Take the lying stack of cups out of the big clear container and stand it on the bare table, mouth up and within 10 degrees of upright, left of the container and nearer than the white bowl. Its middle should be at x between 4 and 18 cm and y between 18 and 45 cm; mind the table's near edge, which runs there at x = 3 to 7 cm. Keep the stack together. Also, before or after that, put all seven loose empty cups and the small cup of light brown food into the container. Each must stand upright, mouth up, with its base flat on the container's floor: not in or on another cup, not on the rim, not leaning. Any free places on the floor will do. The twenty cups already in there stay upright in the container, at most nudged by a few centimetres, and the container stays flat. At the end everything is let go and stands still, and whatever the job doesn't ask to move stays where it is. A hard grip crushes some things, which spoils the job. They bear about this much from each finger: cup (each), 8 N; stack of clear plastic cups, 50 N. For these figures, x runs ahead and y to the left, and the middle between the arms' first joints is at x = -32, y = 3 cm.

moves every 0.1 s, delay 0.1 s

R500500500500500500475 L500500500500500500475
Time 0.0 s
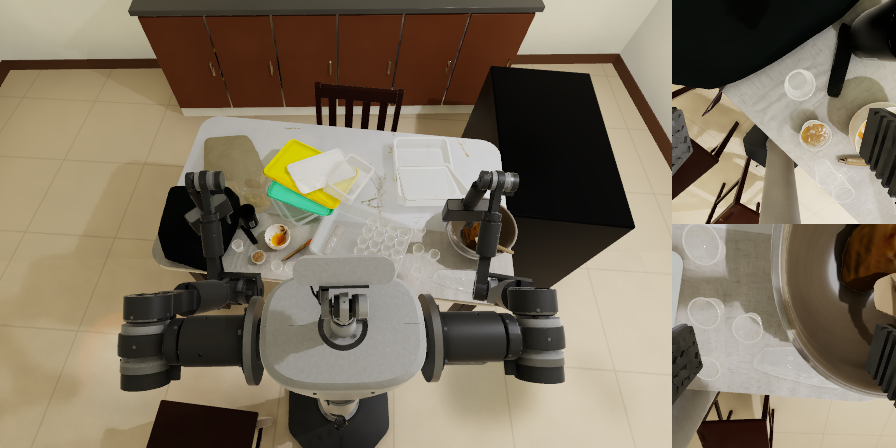C560 R611803417501600502600499498080e618784350 L395801415500600502575499566080e414783350

R498498501500500501475 L498498502501500500475
R499498501500500501490 L498497502501500500490
R499499501 L498498501
L498498501
L498498501
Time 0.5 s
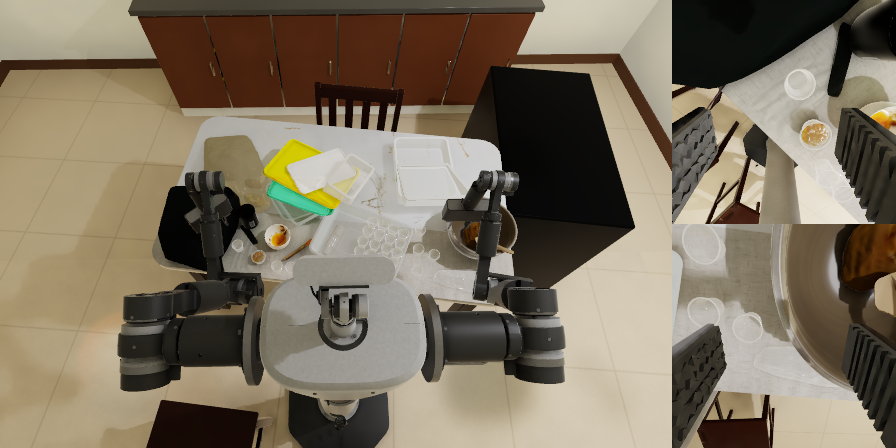C560 R611803417501600502600499497056e618784350 L395801415500600502575498566056e412783350

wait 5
L500500502500501501500e499500500
L500500506501506501500e495500501
L499499510503513502500e488501501
L498498515504518503500e482501501
L498498518504523504500e476501502
L498499519504528505500e472500502
L499500520504532506500e468500502
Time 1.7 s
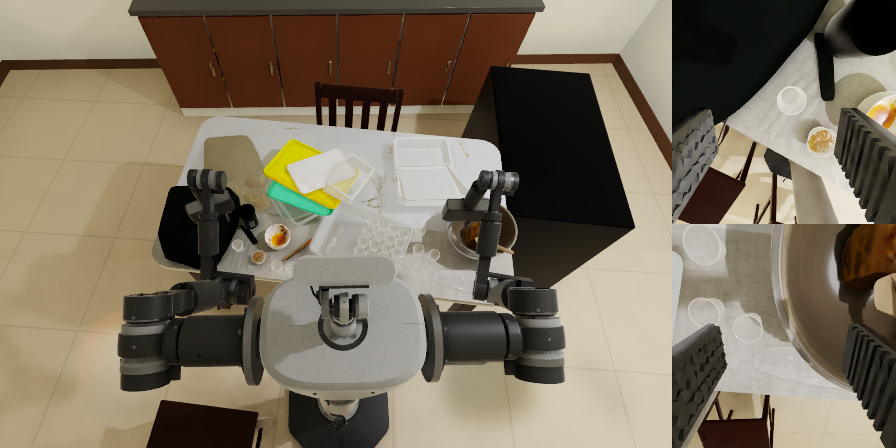C560 R611803417501600502600499497056e618784350 L395800423498599510595499532056e403783351

L501502518504535507500e465499501
L503505515503537507500e463497500
L505509511501538507500e461495501
L505512507499539507500e460493501
L506515502498539507500e461492500
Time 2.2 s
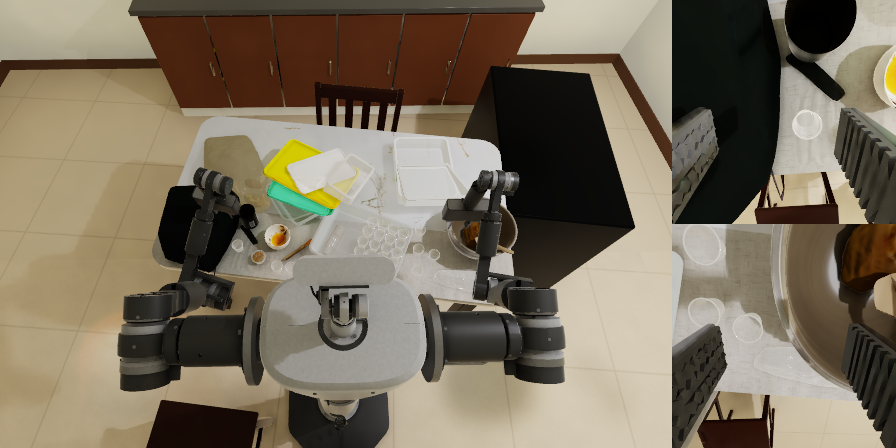C560 R611802417501600502600499498056e618784350 L400803431498599517591509460056e385781351

L505519497497539507500e461491499
L504522492496537506500e463490498
L502524487494534505500e464489497
L500524484494531504500e467488497
L498524482494529503500e469488496
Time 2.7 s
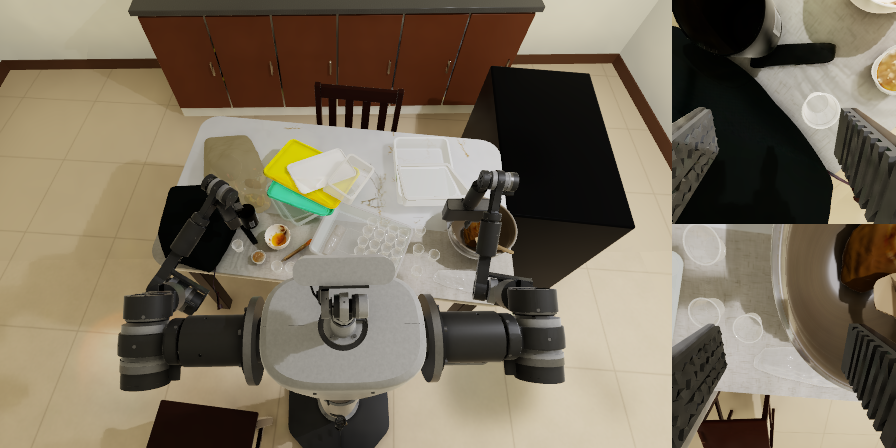C560 R611802417501600502600499498056e618784350 L403814427500599510542509410056e367776350

L496523480494526502500e473489496
L495520481494521502500e478490497
L495516483495516501500e483492498
L496511487496511501500e488494498
L497507492497506501500e493496499
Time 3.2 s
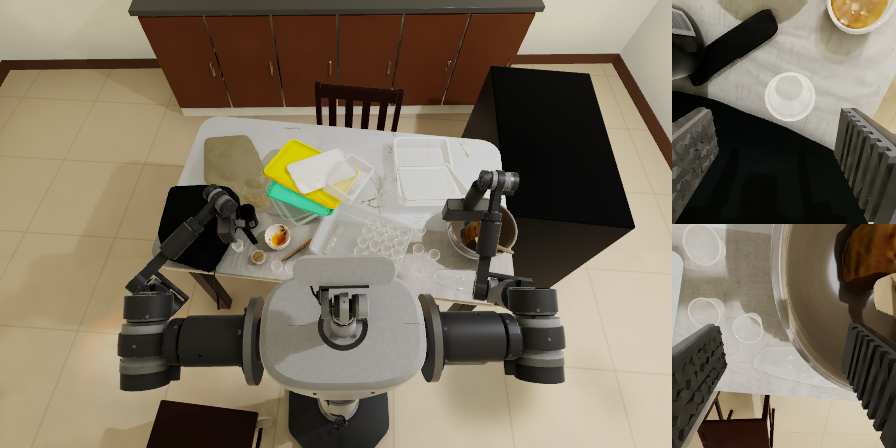C560 R611802417501600502600499498056e618784350 L403823417501600501506500400056e356772349

L498503498e497498499
hold
hold
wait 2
L500506500
L500512500
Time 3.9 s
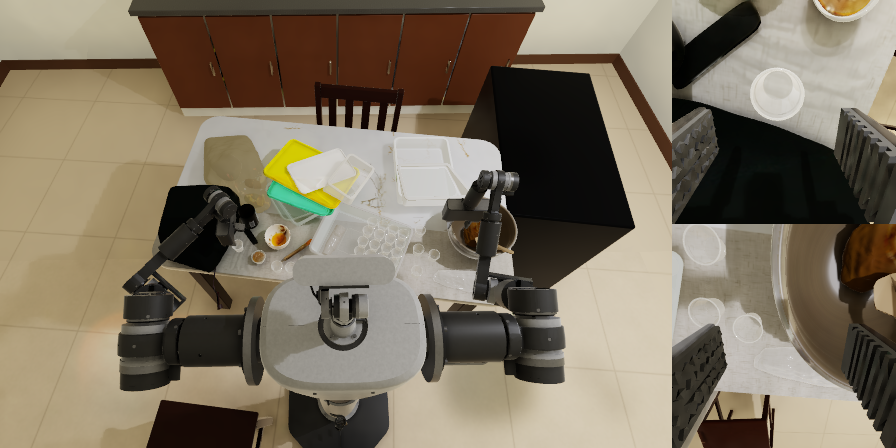C560 R611802417501600502600499498056e618784350 L402825417501600499504499400056e355771348

L500514499
L500515499
L500514499
L500514499
L500515499
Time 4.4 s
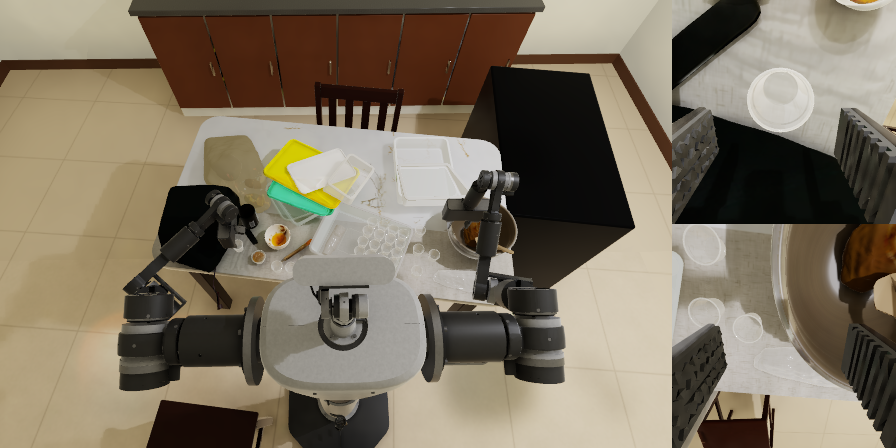C560 R611802417501600502600499498056e618784350 L401832417500600499504499400056e356773347

L500515499
L500515499
L501514499
L501514499
L500514499
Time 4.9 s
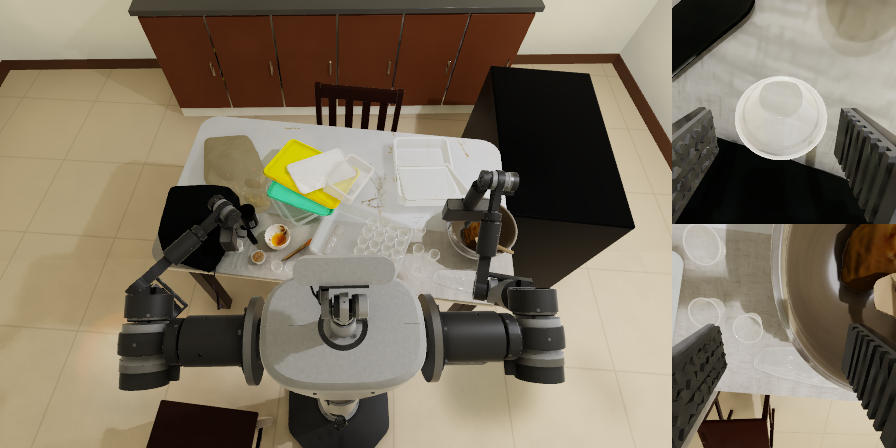C560 R611802417501600502600499498056e618784350 L402839417500600499504499400056e357774346

L500509499500500500490
L500505499500500500490
L500503499500500500488
L500501499500500500491
hold
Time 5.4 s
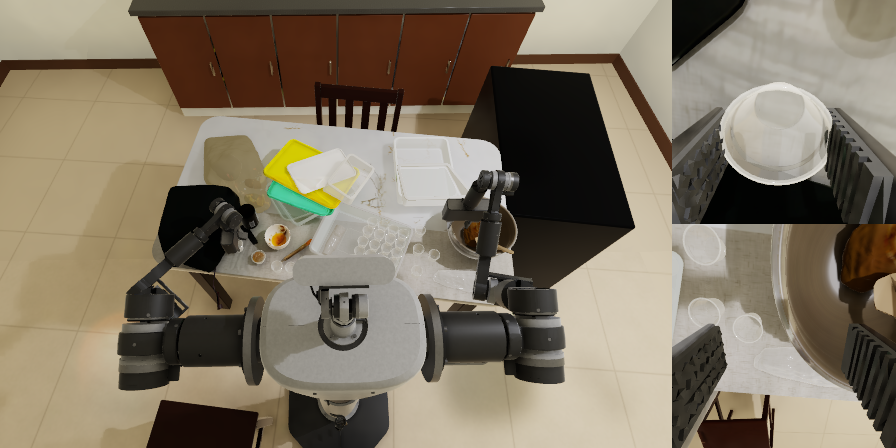C560 R611802417501600502600499498056e618784350 L401842417500600500505500400040e357775345

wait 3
L500494500
L500489500
L500486501
L500485501
L500485502
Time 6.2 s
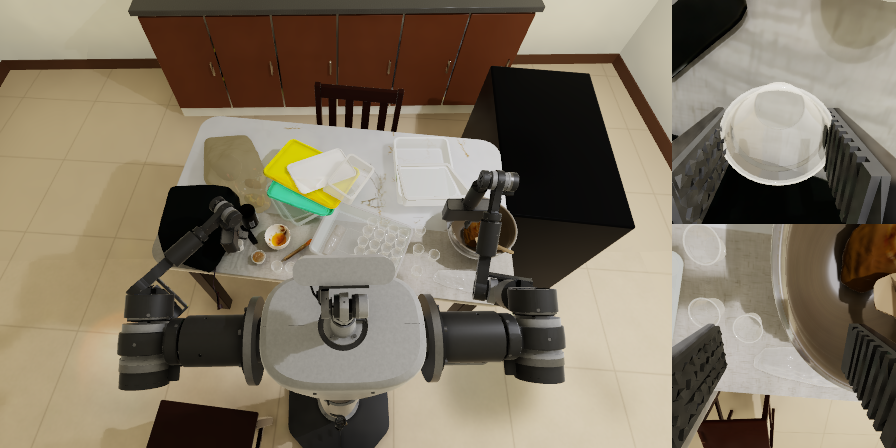C560 R611802417501600502600499498056e618784350 L402838416501600499504499400040e357775345

L500485502
L500485501
L500491501
L500491501
L500487501
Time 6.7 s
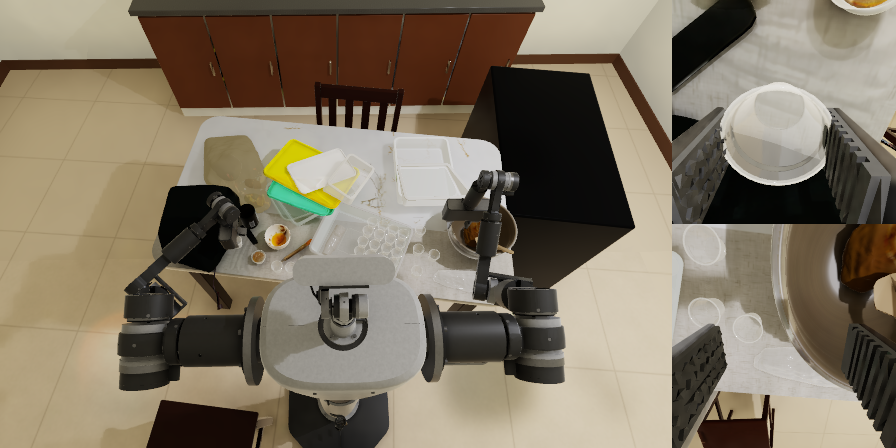C560 R611802417501600502600499498056e618784350 L403832417501600499504499400040e356773347

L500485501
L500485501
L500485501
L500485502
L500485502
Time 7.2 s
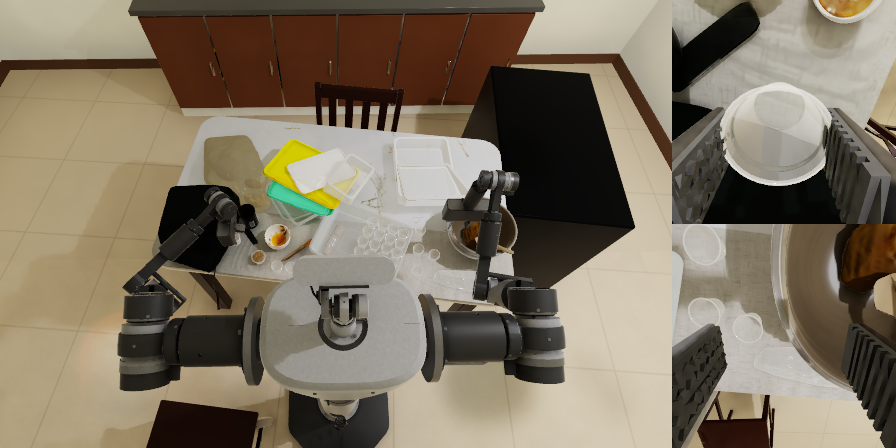C560 R611802417501600502600499498056e618784350 L403824417501600499504499400039e355771348

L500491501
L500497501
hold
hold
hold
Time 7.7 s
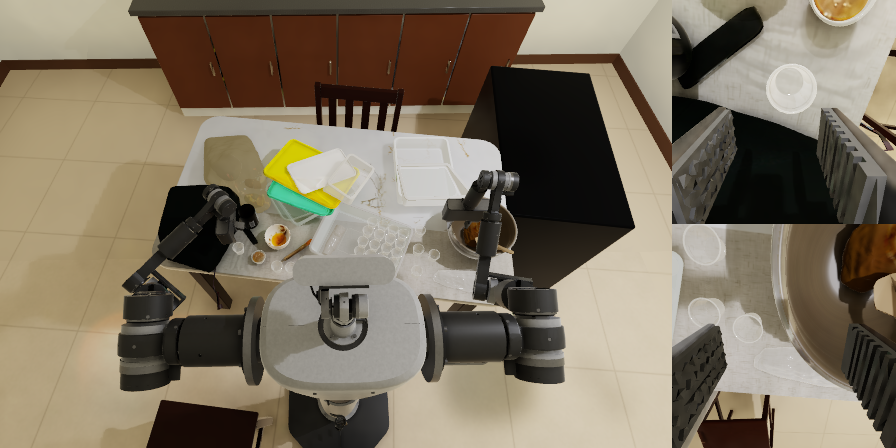C560 R611802417501600502600499498056e618784350 L403822417501600499504499400039e355770349

L499499501500500500519
L500499500500500500519
L500500500500500500506
hold
hold
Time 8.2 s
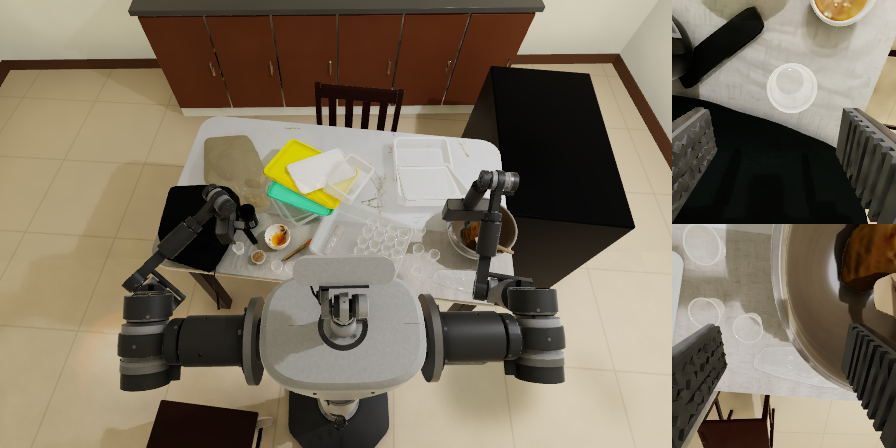C560 R611802417501600502600499498056e618784350 L402822417501600500504499400057e355771349

hold
L500506499
L501512498
L501514497
L501514496
L501514497
L501514497
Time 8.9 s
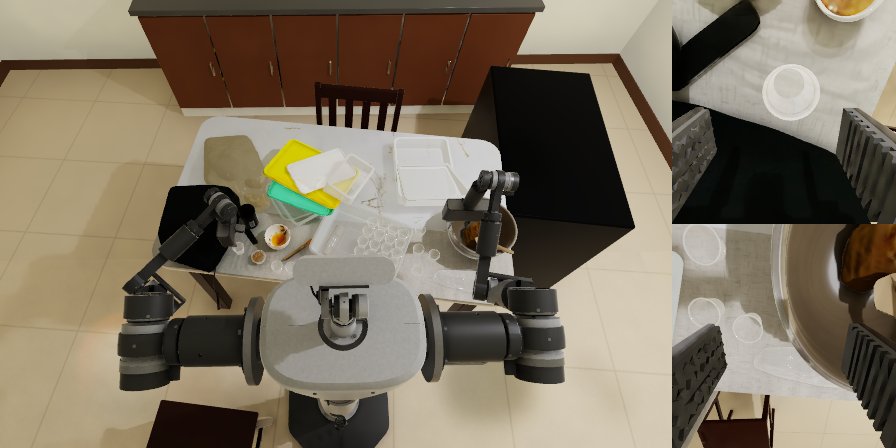C560 R611802417501600502600499498056e618784350 L402828416501600500504500400057e355772347

L501513497
L501512497
L501511497
L500510497
L501509497
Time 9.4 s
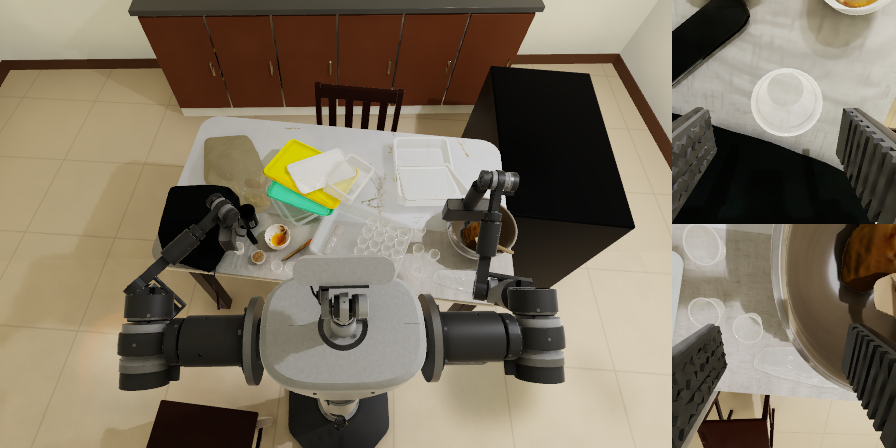C560 R611802417501600502600499498056e618784350 L402833415500600500504500400057e356774345

L501508498
L500507499
L500506499
L500506499
L500506500
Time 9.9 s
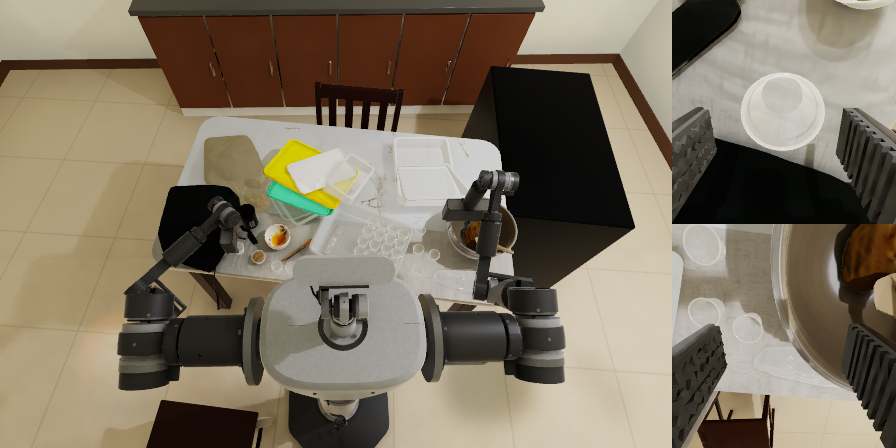C560 R611802417501600502600499498056e618784350 L403837415500600500504500400057e356775344

L500505500
L501504499
L500503499
L500503500
L500503500
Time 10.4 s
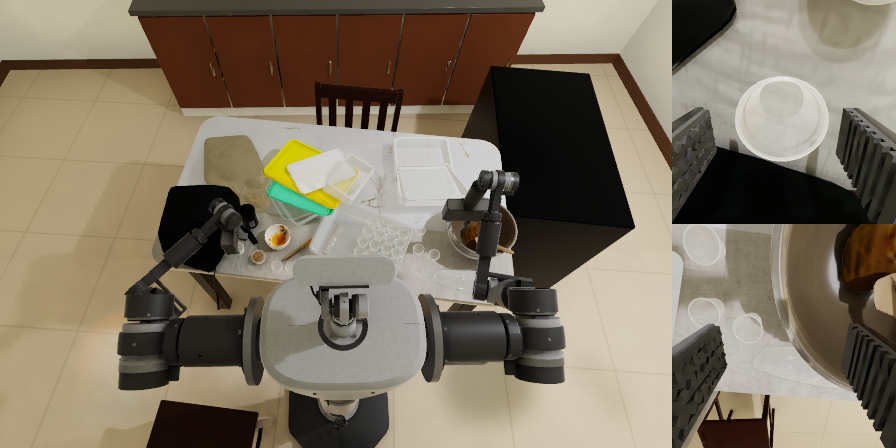C560 R611802417501600502600499498056e618784350 L403839415500600500505499400057e356775344

L500503500
L500503499
L501503499
L500503500
L500503500
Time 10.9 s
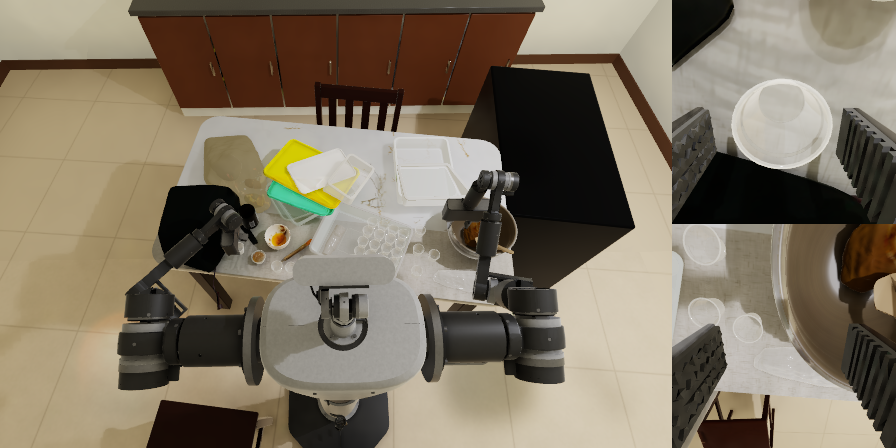C560 R611802417501600502600499498056e618784350 L403840415500600500504499400057e356776344

L500503500
L500503499
L500503499
hold
L500502500500500500489
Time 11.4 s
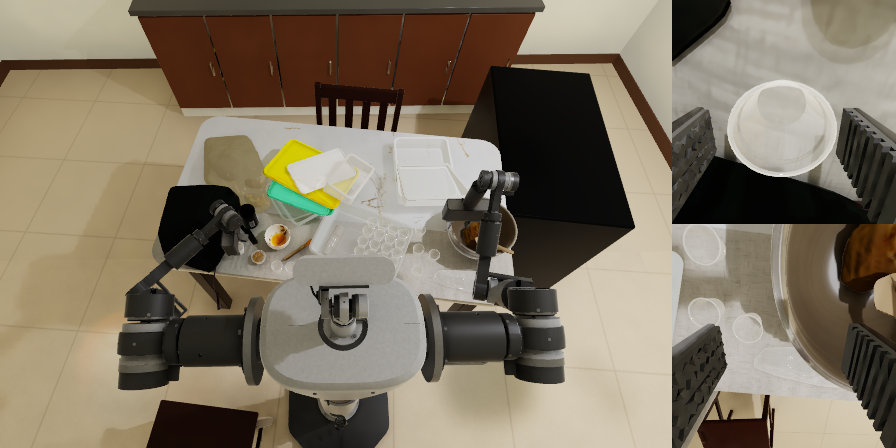C560 R611802417501600502600499498056e618784350 L402841415500600500505499400057e357776343

L500502500500500500489
L501502500
L501502500
L500501500500500500491
L500500500500500500491
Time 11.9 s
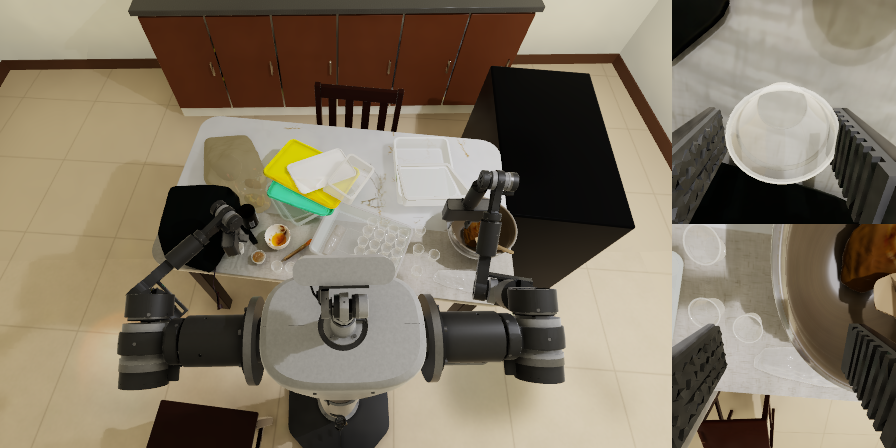C560 R611802417501600502600499498056e618784350 L403842415500600500505500400042e357776343

hold
hold
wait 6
L500494499
L500488500
L500486501
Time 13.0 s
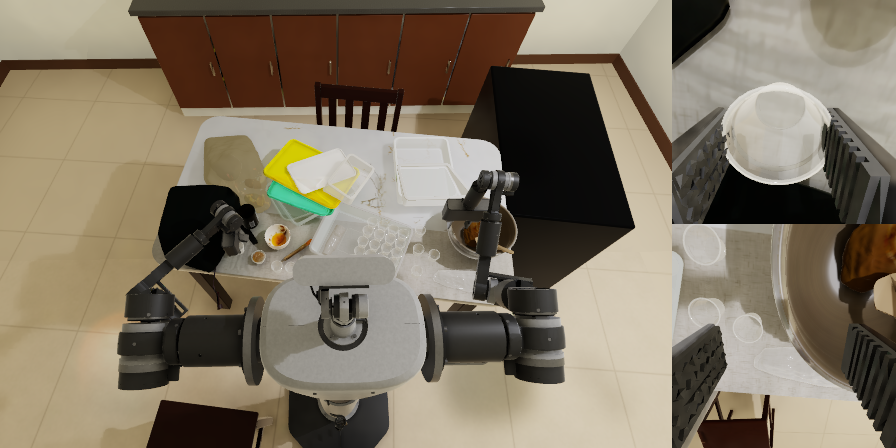C560 R611802417501600502600499498056e618784350 L403841414501600499504499400040e357776344

L500486501
L500485501
L500485501
L500485502
L500491502
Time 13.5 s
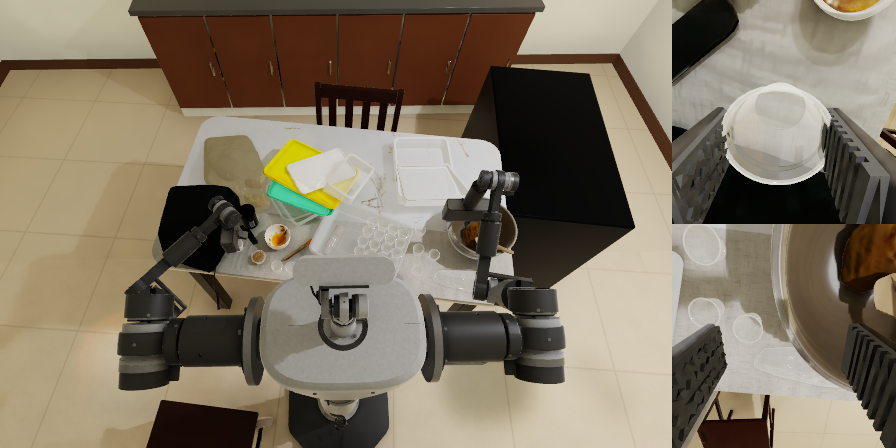C560 R611802417501600502600499498056e618784350 L404833414501600499504499400040e356774345

L500491501
L500487500
L500485501
L500485501
L500485501
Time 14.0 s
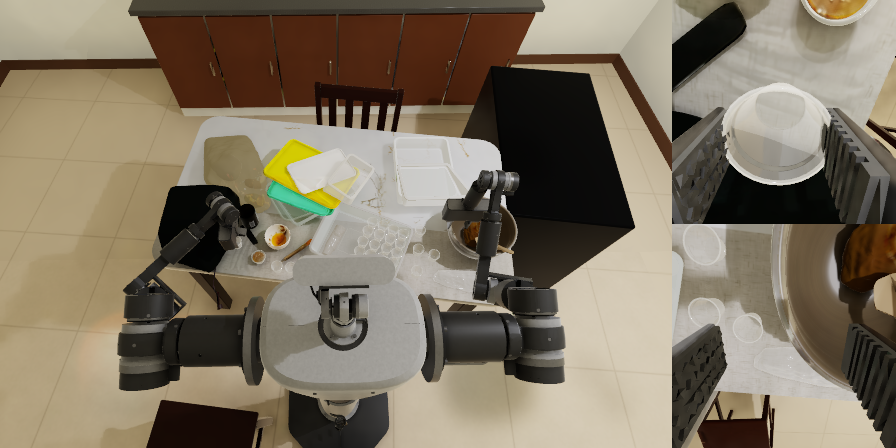C560 R611802417501600502600499498056e618784350 L403827414501600499504499400040e355773347

L500485502
L500485502
L500491501
L500497501
hold
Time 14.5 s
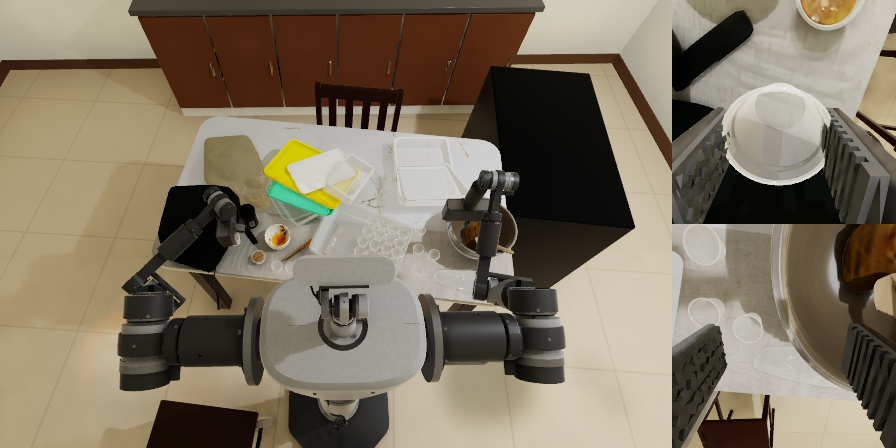C560 R611802417501600502600499498056e618784350 L403822414501600499504499400040e355771348

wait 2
L501499500e500500500
L503500500500498500500e502501501
L506502501500496500500e504501502
L509503501499494499500e506502503
L512503501499493499500e509503504
L515503502499491499500e511504504
